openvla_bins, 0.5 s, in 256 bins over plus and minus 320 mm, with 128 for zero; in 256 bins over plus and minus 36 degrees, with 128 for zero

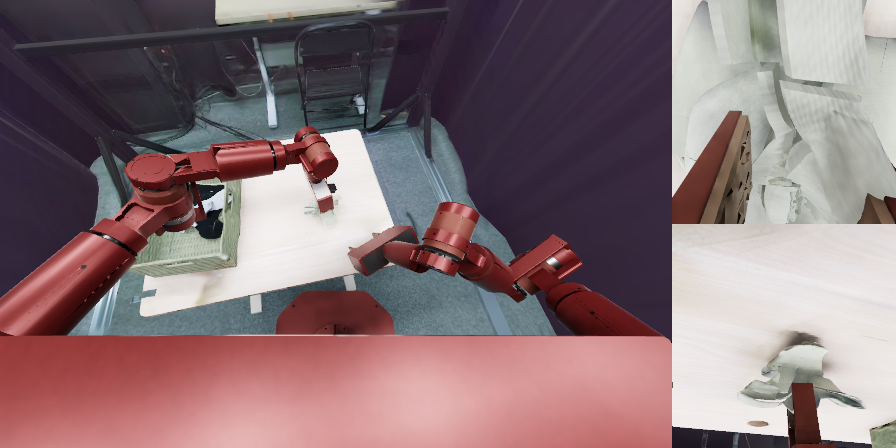R 77 54 618, -27 -2 96, -85 47 -23, 69. L -48 -68 758, 5 41 91, 37 84 -40, 21. Base. Head 0 64. Camera 701, 0 -44 -90

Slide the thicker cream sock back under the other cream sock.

128 128 128 128 128 128 237 128 128 125 128 128 129 198 128 128 128 128 128
